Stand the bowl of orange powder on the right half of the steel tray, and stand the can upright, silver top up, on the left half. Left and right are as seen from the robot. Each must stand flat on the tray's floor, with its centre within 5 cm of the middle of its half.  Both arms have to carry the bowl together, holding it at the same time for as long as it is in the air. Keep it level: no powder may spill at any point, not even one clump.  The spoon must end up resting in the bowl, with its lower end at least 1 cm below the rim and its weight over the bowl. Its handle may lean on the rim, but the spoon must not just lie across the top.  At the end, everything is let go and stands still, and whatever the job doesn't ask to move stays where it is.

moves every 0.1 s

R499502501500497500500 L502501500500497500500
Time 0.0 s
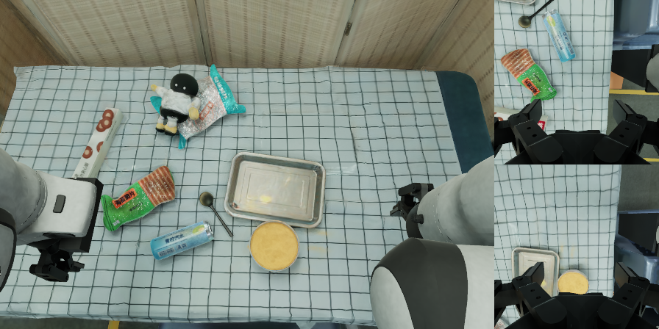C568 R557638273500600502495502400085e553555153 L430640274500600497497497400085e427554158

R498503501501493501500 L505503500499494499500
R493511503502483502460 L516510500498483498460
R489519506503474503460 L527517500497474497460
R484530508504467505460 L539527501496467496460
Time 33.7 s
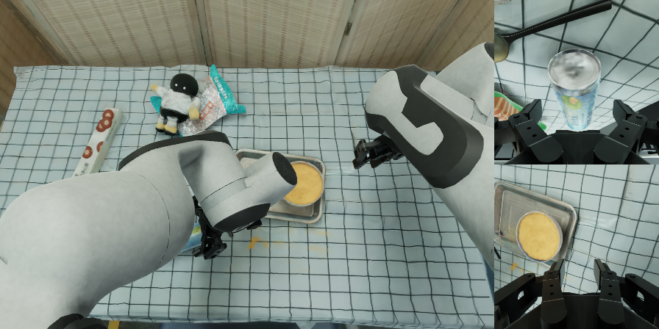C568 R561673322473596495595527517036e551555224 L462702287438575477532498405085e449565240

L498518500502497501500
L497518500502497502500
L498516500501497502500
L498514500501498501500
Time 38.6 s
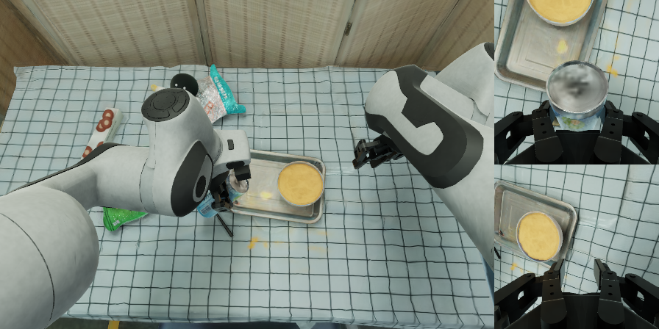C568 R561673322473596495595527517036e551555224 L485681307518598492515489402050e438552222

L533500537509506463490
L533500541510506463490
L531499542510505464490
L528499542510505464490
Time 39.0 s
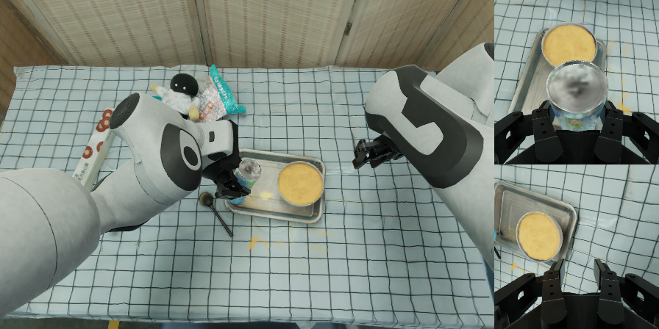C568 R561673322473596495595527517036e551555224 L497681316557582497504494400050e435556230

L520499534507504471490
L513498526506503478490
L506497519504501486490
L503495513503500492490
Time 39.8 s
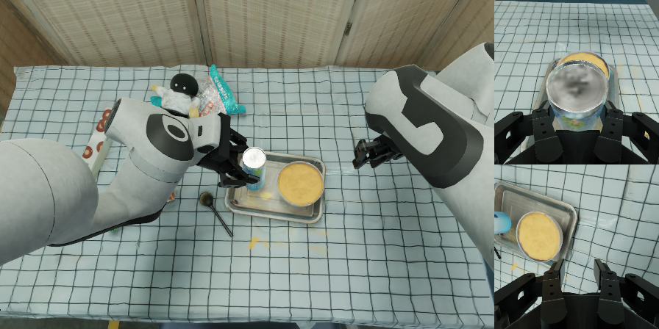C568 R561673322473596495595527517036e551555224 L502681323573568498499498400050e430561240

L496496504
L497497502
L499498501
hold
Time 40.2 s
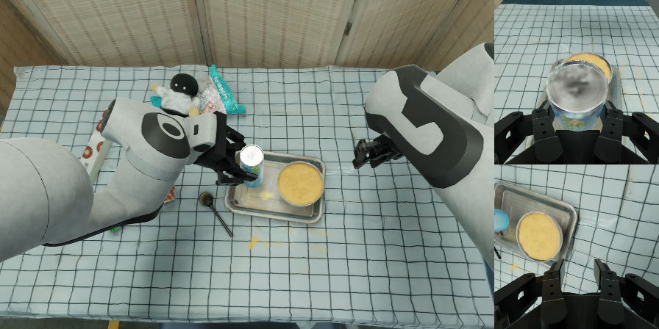C568 R561673322473596495595527517036e551555224 L501681324574567500500500400050e430561240

hold
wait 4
L499503499
L499506499
L499513499
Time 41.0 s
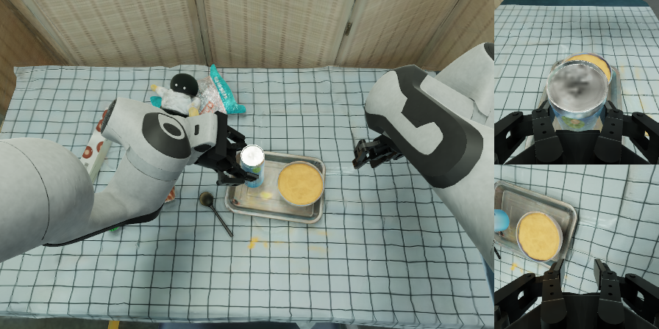C568 R561673322473596495595527517036e551555224 L501681324575567500500500400050e429562240

L499518499
L499522499
L499521501
L498520502
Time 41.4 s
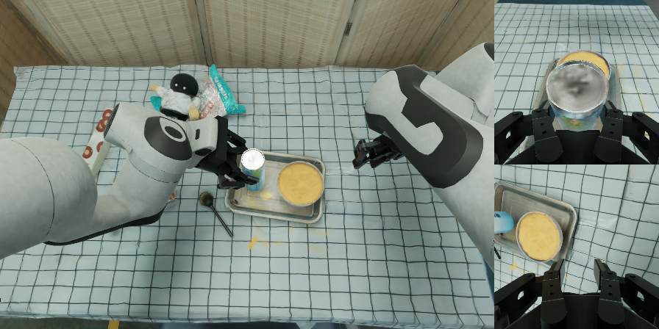C568 R561673322473596495595527517036e551555224 L501684323575566499499499400050e429563242

L498518504
L498517505
L498515505
L499514505
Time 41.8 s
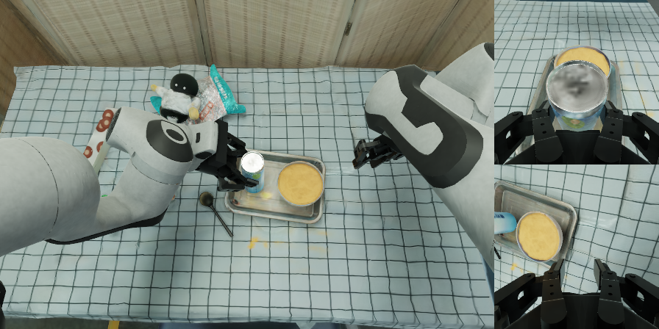C568 R561673322473596495595527517036e551555224 L501687322575566498499499400050e429564243

L499513506
L499513506
L499512506
L499512505
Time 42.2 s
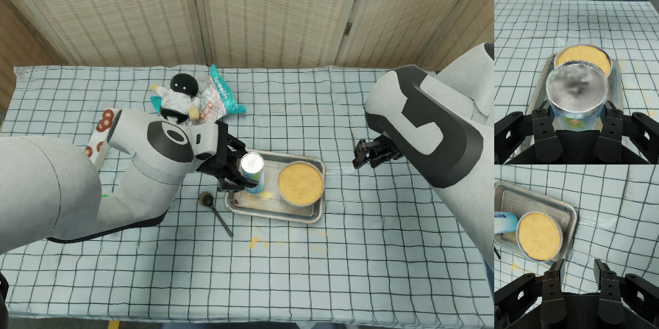C568 R561673322473596495595527517036e551555224 L501688322575566499499499400050e429565244

L499511505
L499510505
L499509505
L499508505
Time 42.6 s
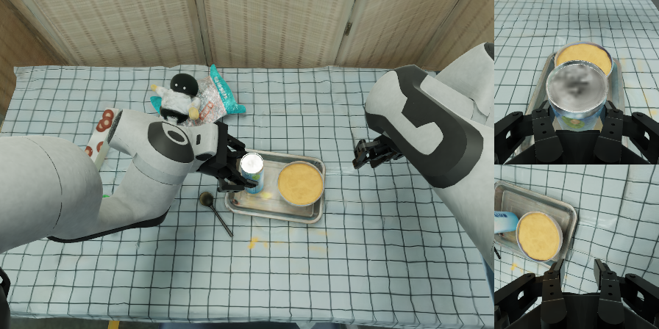C568 R561673322473596495595527517036e551555224 L501689323575566499499499400050e429565245

L500507504
L501505503
L501503501
L500503500
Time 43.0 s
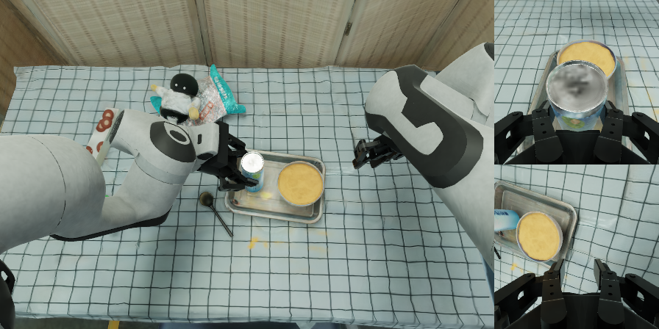C568 R561673322473596495595527517036e551555224 L501690324575567500500500400050e429566245

L499503500
L499503499
L499503499
L499503499
L499503499
L499503499
L499503499
L499503499500500500535
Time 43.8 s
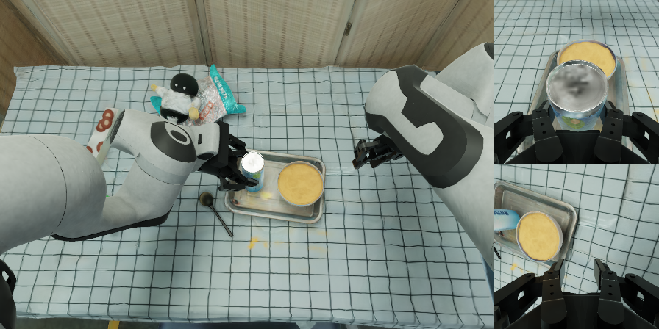C568 R561673322473596495595527517036e551555224 L501690324574567500500500400050e429566246

L499502499500500500535
L499502499500500500535
L500500499500500500527
L501496500500500499518
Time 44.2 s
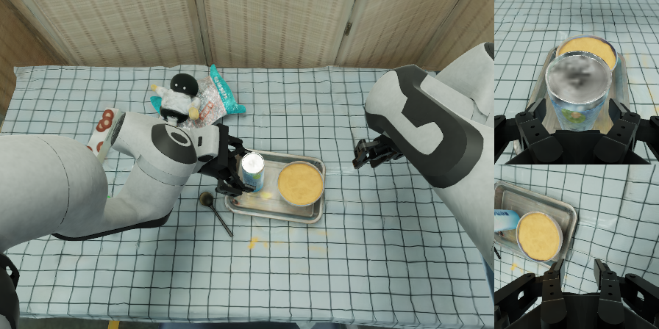C568 R561673322473596495595527517036e551555224 L501692324574567500500499400079e429567247

L501493500500500499510
R497501499 L499492501
R494501498500499499500 L498491500
R479504493501496498500 L489484499
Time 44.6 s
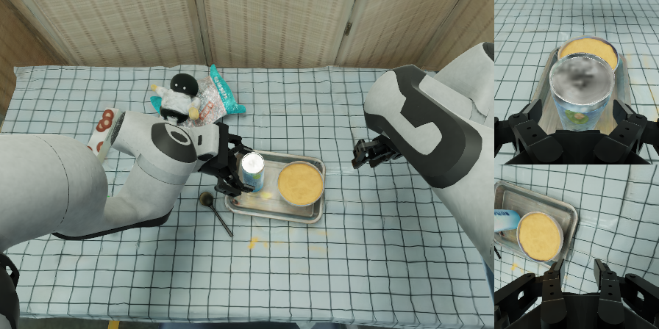C568 R560673322473596495595527518036e551555224 L501692324574567500501500400084e429567246

R466507488501493496500 L480477498
R447511480502491494500 L468466497
R434512472502489493500 L459459495
R427511466502489492500 L455459491
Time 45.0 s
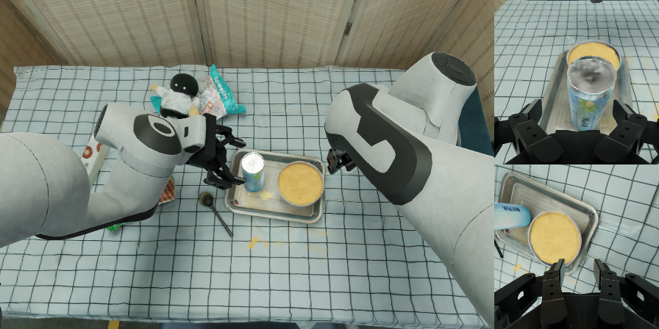C568 R548677321477597494594524526036e549555223 L496686327575566502502502400084e428564243

R425508462502490492500 L454463487498502502500
R427507462503490492500 L450471484497502502500
R429507462503491492500 L446478483496501502500
R431507463503491492500 L436482484495501502500
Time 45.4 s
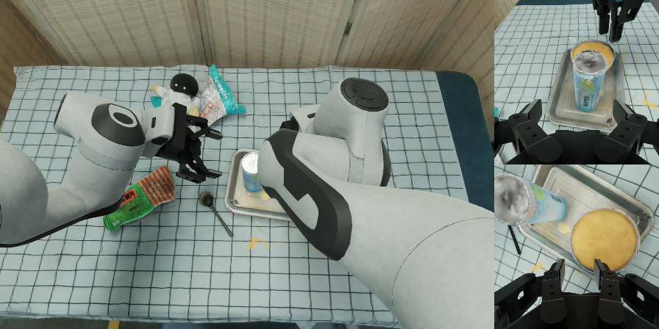C568 R521682311485599494591516539036e544553218 L480676328575566503501503400084e425559236

R432508464503491492500 L428484484495501502500
R433509466504490492500 L433486485496501502500
R433511467504490492500 L442487485497502502500
R436520470504491492500 L464490485497502501500
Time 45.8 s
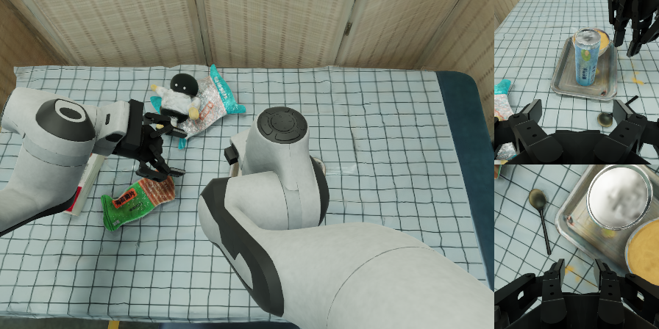C568 R498685302491599495587510549036e538553216 L461673327575566503503502400084e421557232

R439529473504491492500 L481493485497503501500
R454537480504491492500 L493495485497503501500
R468541486503492492500 L497496486498503501500
R485533495503495493500 L497496486498503501500
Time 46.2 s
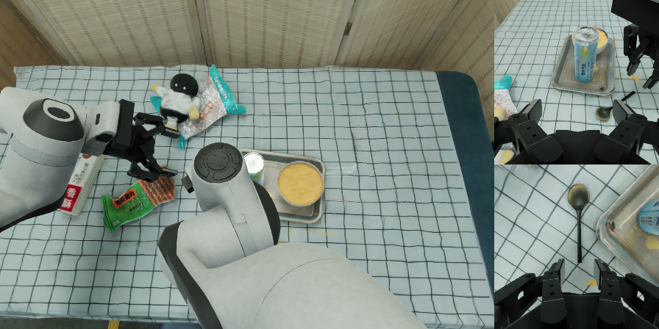C568 R483695293496600497582505558036e531556218 L458673327575566503503502400084e420557232

R495522501502497494500 L497496486498503501500
R501511505502499496500 L497496486498503501500
R501503505502500497500 L497496487498503501500
R501499504502500498500 L497497488498502501500
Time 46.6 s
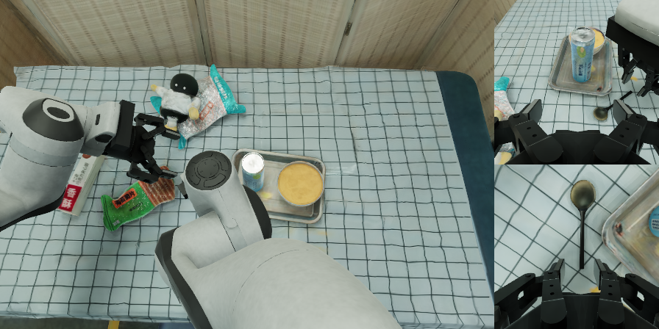C568 R482699294499600497580503559036e527558221 L459672326575566501500501400084e420557231

R502498503502500498500 L497498491
R502498502502500498500 L497499494
R503499502502500498500 L499500497
R503499501 L500500499
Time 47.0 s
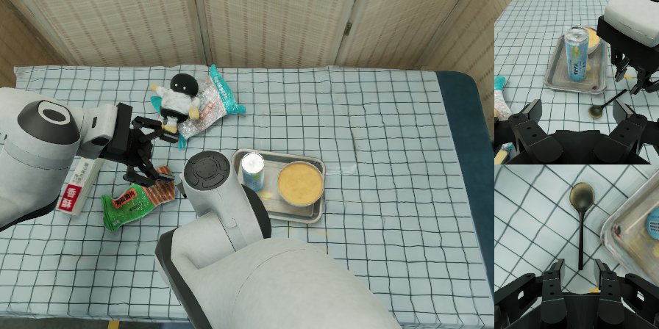C568 R482699294499600499580501560036e527558221 L457672323575567500500501400084e420556230

R502499500
R502499500
L501500502
L501500502
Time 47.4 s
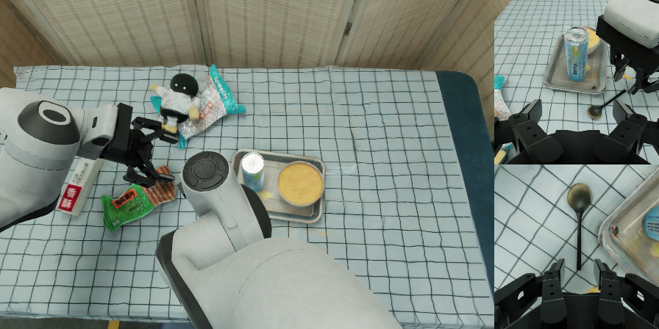C568 R482699295500600499581500559036e527558221 L458672323575567500500500400084e420556230

hold
R500499498
R500500498 L500500502
R500500498 L500500502
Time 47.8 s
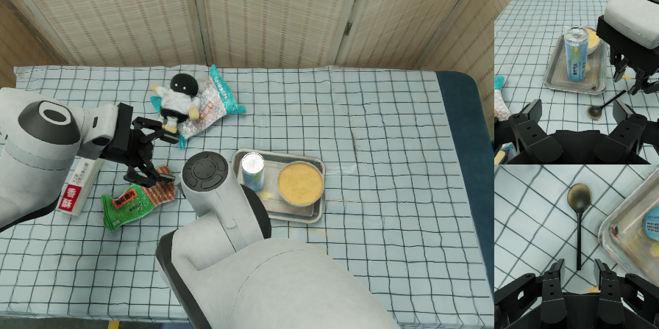C568 R482699295500600499580500559036e527558221 L458672323575567500500500400084e420556230

L500500502
L500500502
L500500502
L500500502
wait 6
R500502499
R500506499
R500515500
R500521500
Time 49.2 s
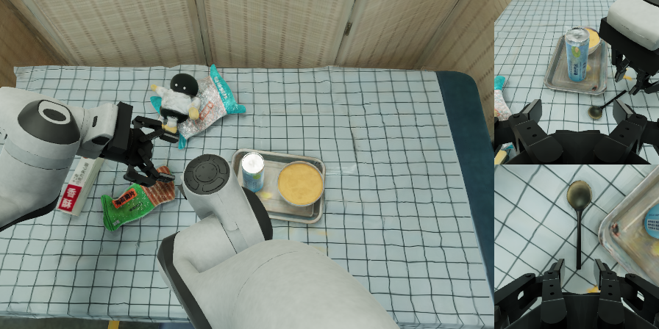C568 R483700294500600500581500559036e527559221 L458671323575567500500500400084e420556230

R499526501
R498525502
R496524502
R495522503
